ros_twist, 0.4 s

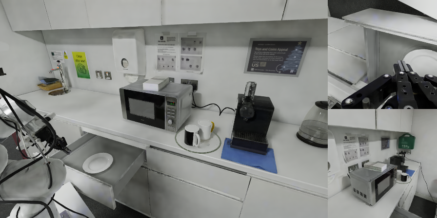R 191 244 57, 40 -36 -84, -28 83 -49, 0. Camera 38 -539 580, 67 61 -42, 67 -74 -1

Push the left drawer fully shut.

twist: {linear: {x: -0.057, y: -0.018, z: -0.102}, angular: {x: 0.00, y: 0.01, z: 0.00}}
gripper: {position: 0.000}
